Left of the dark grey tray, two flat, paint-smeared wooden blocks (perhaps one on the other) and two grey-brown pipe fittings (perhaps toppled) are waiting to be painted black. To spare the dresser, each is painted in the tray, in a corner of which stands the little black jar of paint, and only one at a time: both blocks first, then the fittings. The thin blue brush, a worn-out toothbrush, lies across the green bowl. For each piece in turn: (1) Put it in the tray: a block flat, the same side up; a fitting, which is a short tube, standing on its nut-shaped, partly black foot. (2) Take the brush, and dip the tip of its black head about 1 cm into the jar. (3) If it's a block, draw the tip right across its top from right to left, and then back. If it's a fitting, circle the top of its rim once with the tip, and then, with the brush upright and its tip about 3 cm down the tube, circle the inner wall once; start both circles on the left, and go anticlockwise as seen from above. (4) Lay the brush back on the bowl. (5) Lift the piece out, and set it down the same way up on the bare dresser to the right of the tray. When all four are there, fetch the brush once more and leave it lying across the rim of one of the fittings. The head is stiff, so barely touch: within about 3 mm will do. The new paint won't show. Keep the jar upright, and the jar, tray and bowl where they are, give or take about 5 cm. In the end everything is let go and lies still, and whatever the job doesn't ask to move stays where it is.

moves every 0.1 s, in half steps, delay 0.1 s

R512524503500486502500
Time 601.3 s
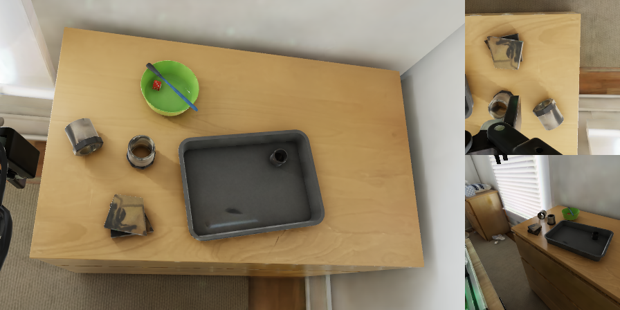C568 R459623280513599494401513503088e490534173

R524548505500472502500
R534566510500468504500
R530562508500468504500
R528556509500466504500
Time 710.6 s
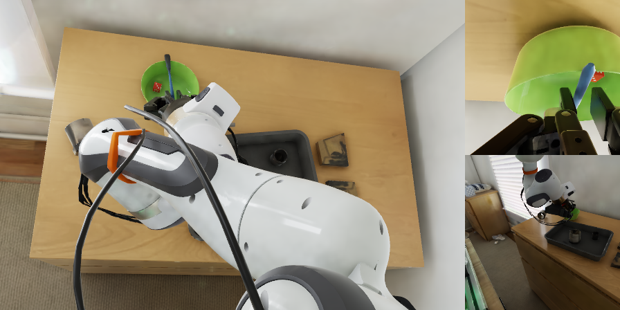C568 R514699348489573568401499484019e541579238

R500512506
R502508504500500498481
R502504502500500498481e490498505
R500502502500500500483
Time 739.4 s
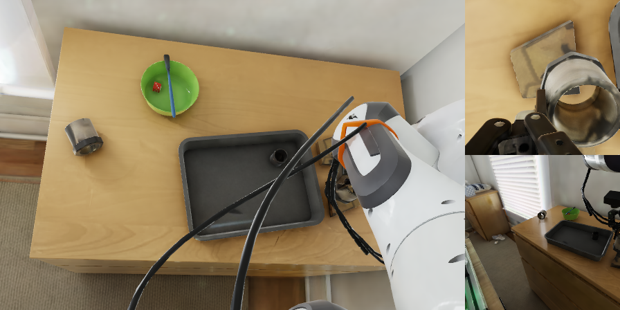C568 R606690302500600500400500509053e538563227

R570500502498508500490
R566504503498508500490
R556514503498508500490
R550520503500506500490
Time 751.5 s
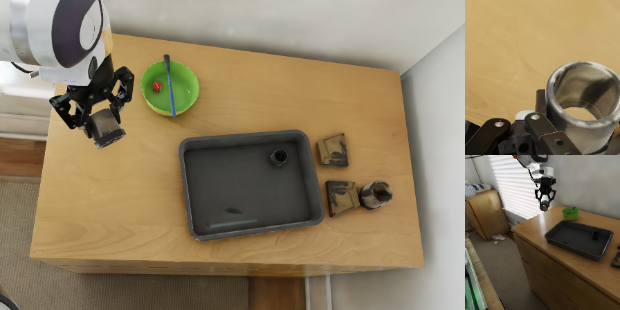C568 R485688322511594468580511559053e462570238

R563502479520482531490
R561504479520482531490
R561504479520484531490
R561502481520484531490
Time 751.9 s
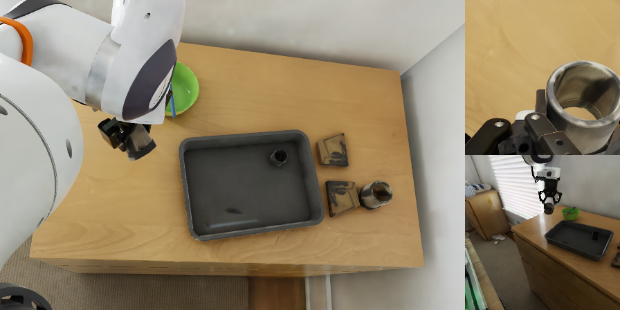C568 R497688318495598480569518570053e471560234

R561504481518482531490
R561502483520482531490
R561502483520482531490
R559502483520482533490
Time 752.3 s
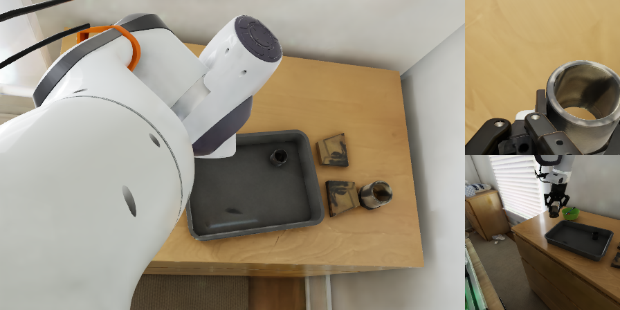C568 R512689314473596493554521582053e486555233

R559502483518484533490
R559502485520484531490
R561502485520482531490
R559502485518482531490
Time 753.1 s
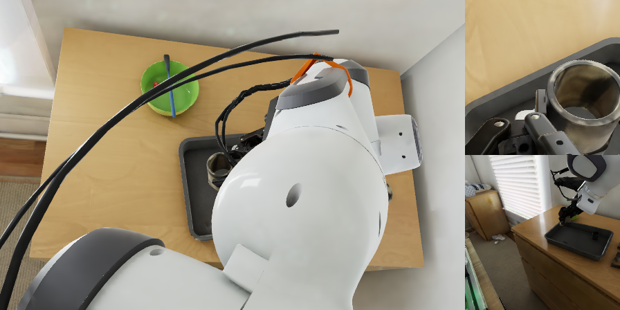C568 R536689307435576505525514596053e510562240

R557506489519484529490
R549514490515486525490
R542522492513488521490
R528534495509490514490e558560505
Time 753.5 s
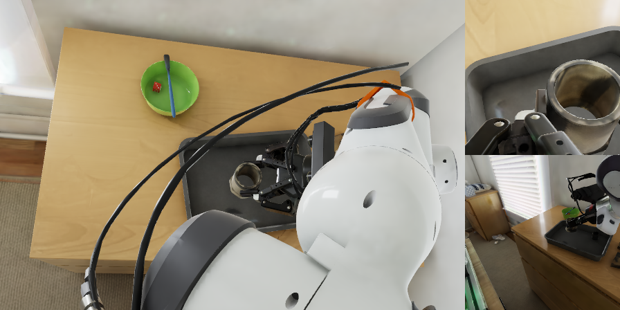C568 R549691303419559506511505599053e527576244

R520536497505494510490
R514526499504496506490
R506520498
R502520500
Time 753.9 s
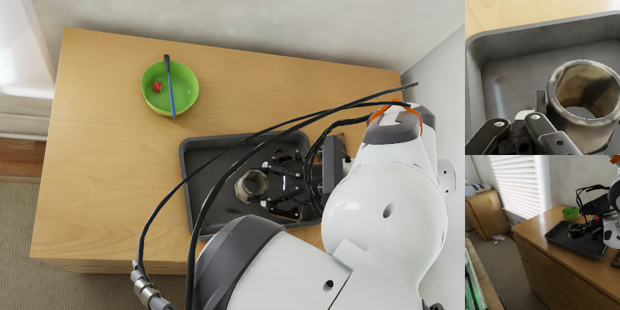C568 R553697302415553505507501600053e536585245

R500520500502498502490
R502518502
R504514500
R502514500
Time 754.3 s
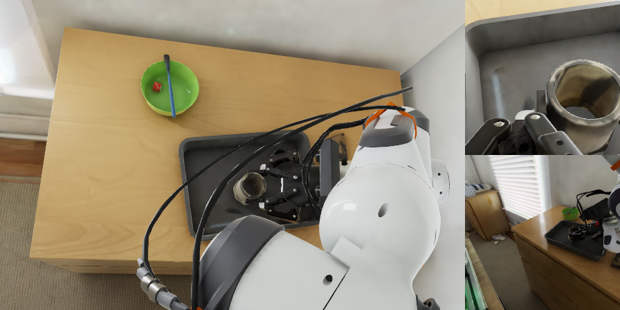C568 R553701302415552505506501600053e537588245

R500512500
R500510502
R502508502
R502504502500500500518
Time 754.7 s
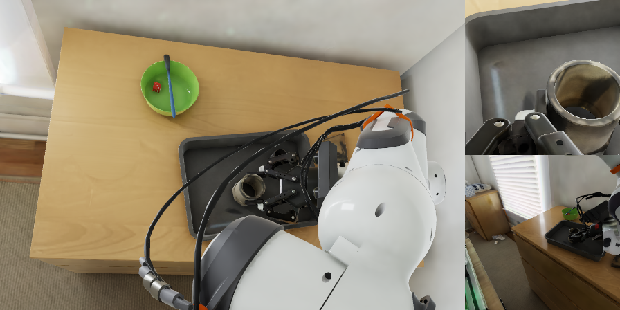C568 R553703302415552505506501600053e537590246

R500504500500500500518
R500502500500500500518
R500502500500500500512
hold
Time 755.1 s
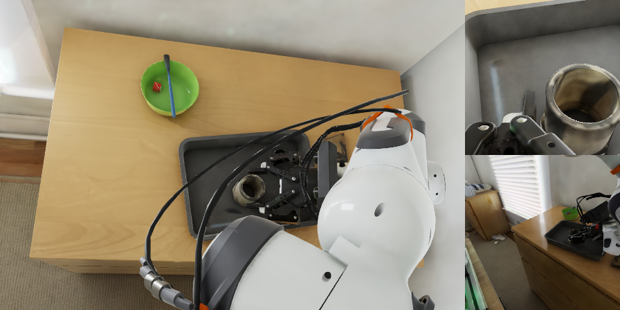C568 R553703302415552505506501600069e537590246

hold
hold
R500472500
R500442502
R498428500500496496500
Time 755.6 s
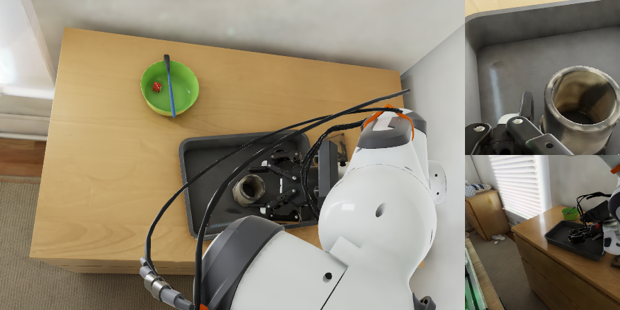C568 R553701302415552505506500600071e537589245

R496438498502494492500
R488462501503490488500
R488470503505488484500
R488478507507484478482
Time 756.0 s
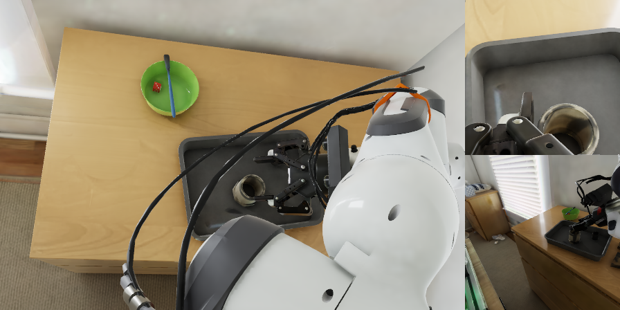C568 R553689304418557502500498600071e532579244

R486486507507482474482
R482498509507480472484
R479502511510478470494
R483504511512476469500
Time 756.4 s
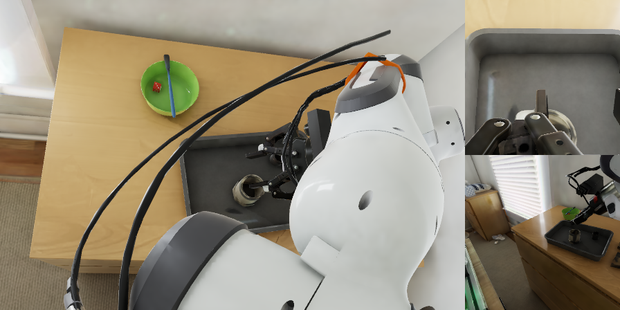C568 R550687307430571495486493599052e523572243

R484502509512476469500
R484500509510478468500
R484502509510478468500
R483502511510476468500
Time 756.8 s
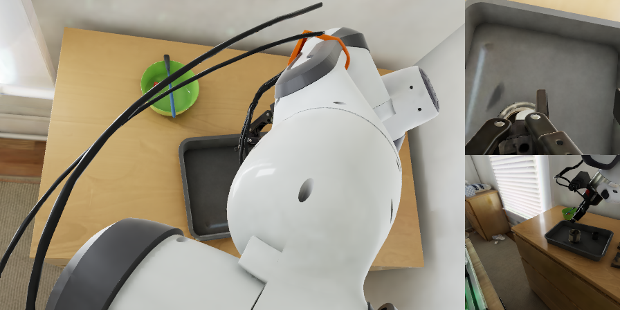C568 R547687310449586491467490594052e513564241

R483502511510476468500
R485502511512478471500e465468476
R486500509512478471500e467468474
R486500507512478469500
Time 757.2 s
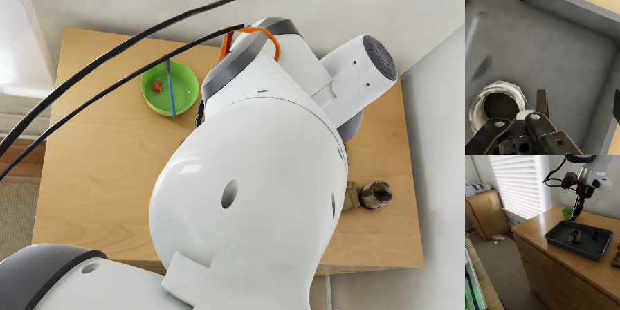C568 R543687314471595491449492586052e503559238

R483500511510476468500
R481502511510476468500
R487502511510478468500
R488500509512478469500
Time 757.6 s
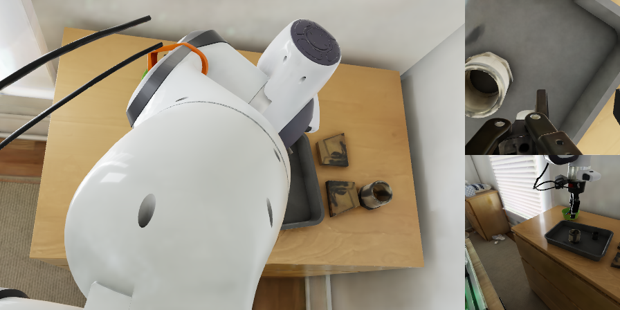C568 R540688318494600496434499575052e496555234

R483500511512478469500
R485500511511478473500
R485498513511476475500
R485498513513476477500
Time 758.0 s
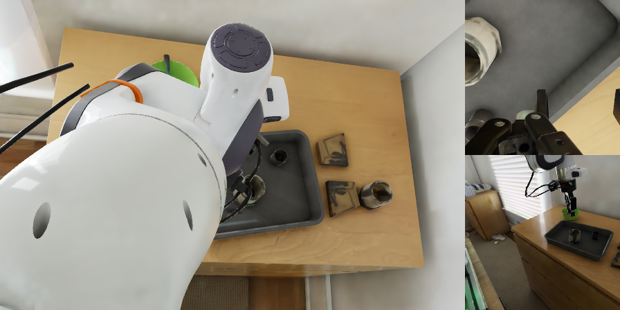C568 R536688322515599506422508563052e488553232

R483500513513476479500
R483502515515476483500
R485500519517476485500
R481500519519474487500
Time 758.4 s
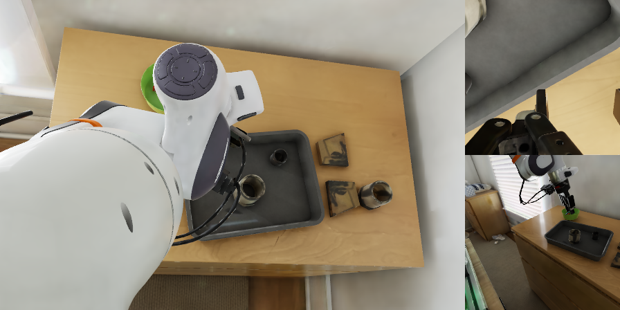C568 R533687325526595518415514551052e484553231

R479500517519474489500
R479502519518474493500
R479502521518472495500
R479502523518472499500
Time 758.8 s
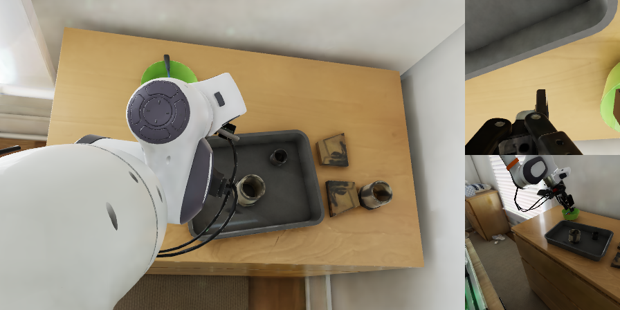C568 R528687331527589538407514533052e483555232

R477502521518470501500
R475500523518468505500
R475498523518468507500
R475498521517470511500
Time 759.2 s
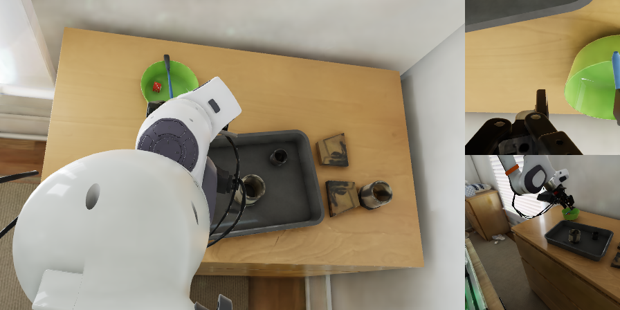C568 R523687336518584552402511516052e492556235

R475502519515474511500
R479504517512478509500
R487502511506488504500
R488500509504492504500
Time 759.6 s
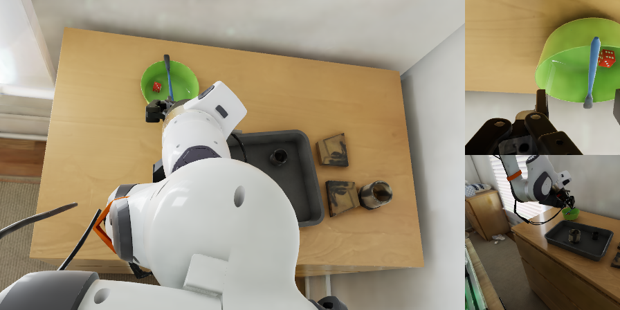C568 R519687340501578563400504497052e508559238

R486500507506490504500
R488502509508486504500
R493502510508486504500
R487500511506486504500
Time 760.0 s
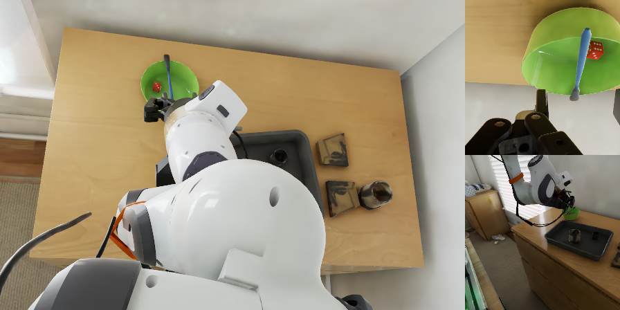C568 R516687342494575566401502490052e513561238

R490500507504490504500
R496502502
hold
R494500498
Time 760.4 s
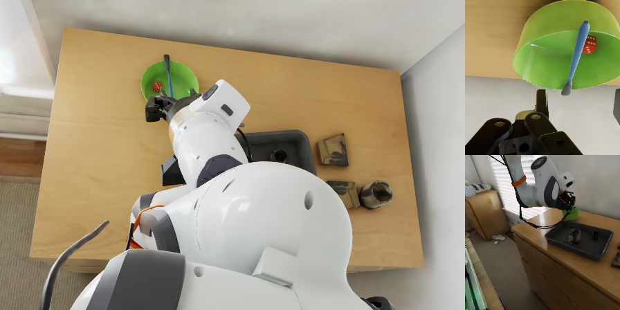C568 R515687343489573568401500484052e517563239

hold
hold
hold
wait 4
R497520512500502500467
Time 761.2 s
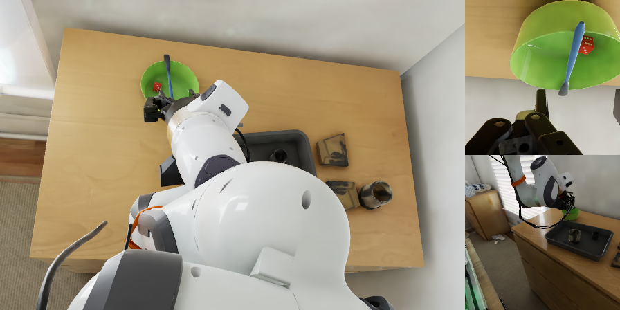C568 R515687343489573568401500484052e517564240

R495538520500502500467
R495536522500500500470
R499528518502500500479
R505522512500500498489
